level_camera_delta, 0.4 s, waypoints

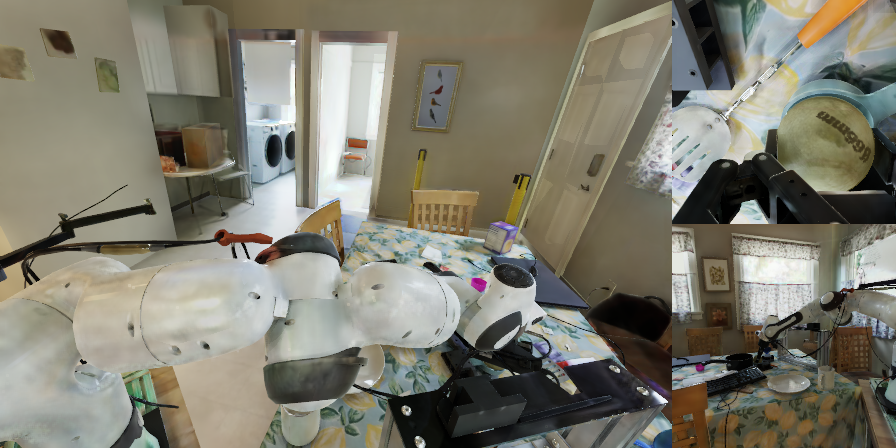R 466 605 531, 30 92 24, -85 14 51, 67. Camera 650, 2 40 91, 100 -5 0

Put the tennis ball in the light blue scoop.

R498500500500499500511
